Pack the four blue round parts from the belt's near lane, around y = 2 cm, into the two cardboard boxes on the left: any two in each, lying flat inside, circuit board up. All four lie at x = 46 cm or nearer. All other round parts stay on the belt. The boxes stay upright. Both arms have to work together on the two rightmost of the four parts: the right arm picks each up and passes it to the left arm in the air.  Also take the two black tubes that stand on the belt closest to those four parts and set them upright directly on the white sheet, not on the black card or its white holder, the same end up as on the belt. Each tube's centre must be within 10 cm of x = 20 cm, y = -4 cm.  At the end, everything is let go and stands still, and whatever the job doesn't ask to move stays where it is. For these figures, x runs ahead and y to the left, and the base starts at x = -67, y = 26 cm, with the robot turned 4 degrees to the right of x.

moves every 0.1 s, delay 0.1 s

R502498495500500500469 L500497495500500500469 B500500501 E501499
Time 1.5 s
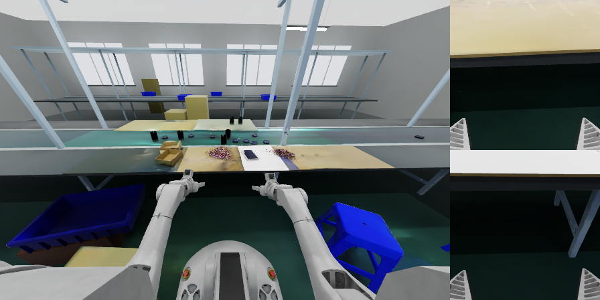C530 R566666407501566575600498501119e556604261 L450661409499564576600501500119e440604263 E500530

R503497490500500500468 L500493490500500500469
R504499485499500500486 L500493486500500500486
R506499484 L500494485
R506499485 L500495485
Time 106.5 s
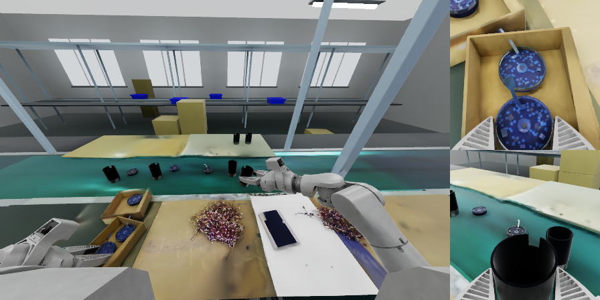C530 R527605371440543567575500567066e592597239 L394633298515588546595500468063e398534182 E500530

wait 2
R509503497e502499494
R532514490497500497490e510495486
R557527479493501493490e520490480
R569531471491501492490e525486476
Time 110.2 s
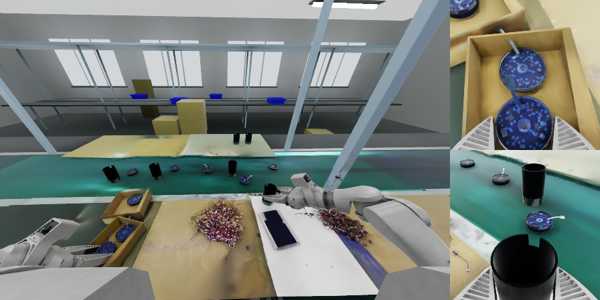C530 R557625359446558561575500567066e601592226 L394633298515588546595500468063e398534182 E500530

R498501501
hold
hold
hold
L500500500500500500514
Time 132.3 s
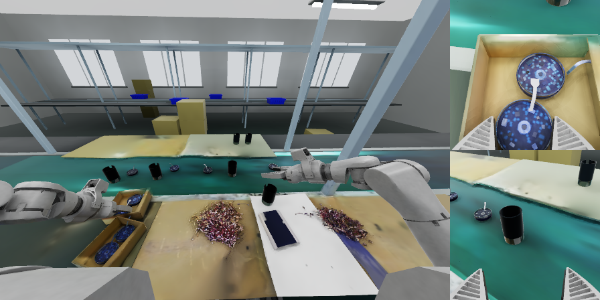C530 R556605377449555566581506558087e603590250 L381634339491586551598500517062e380533219 E500530

R456529556e454513540
R446524551501499499500e455508540
R442517543502497496500e458502538
R445508535503497495500e465499533
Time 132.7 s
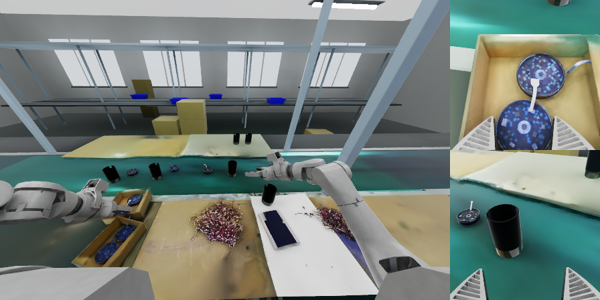C530 R538620396450556566582506557087e586596264 L381634339491586551598500517062e380533219 E500530

R455502526503497496500e473497525
R472498517502498497500e483497517
R488496509e492498509
R497497504
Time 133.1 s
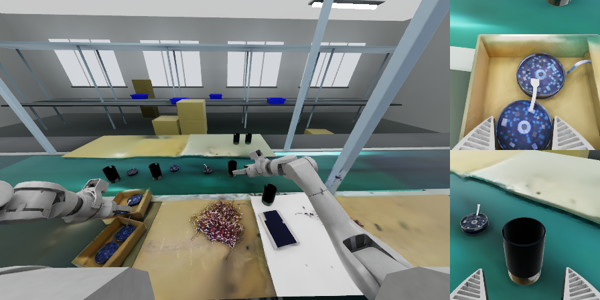C530 R523622405451557566580501560087e577595272 L381634339491586551598500517062e380533219 E500530

hold
hold
hold
hold
hold
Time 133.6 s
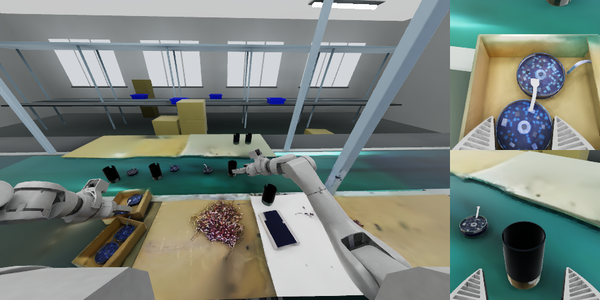C530 R523622405451557566580500560087e576595273 L381634339491586551598500517062e380533219 E500530

hold
L500500500500500500514
L500500500500500500512
L500500500500500500511
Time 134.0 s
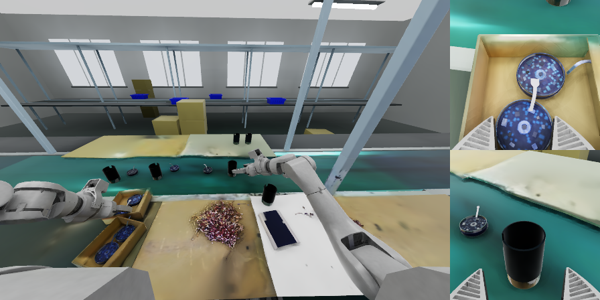C530 R523622405451557566580500560087e576595273 L381634339491586551598500517066e380533219 E500530

hold
hold
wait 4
R497503504 L500494500
R494505508 L500488500
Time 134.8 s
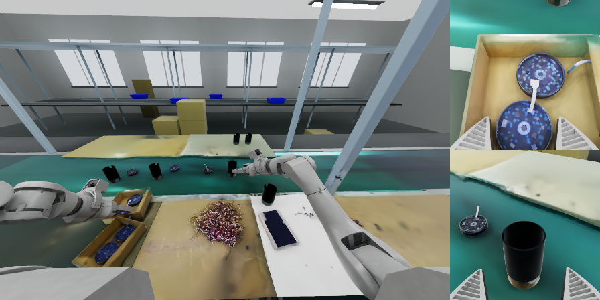C530 R522622406451557566580500560087e576595273 L381633339491585551598500517071e380533219 E500530

R493504511 L500486499
R495501510 L500491498
R496500508 L501491499
R497500507 L501488501
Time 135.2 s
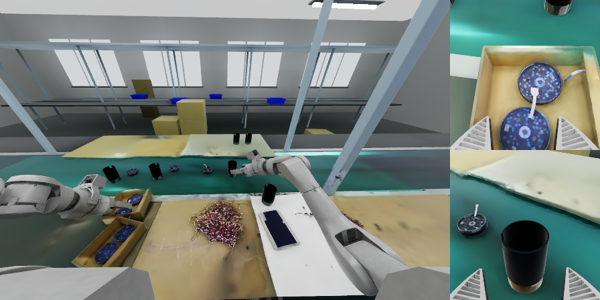C530 R520625408451558565580500560087e574594275 L381628340491585551598500518071e380532218 E500530

R497501507 L501487502
R496501508 L500487502
R496501508 L500486503
R496500508 L500486503
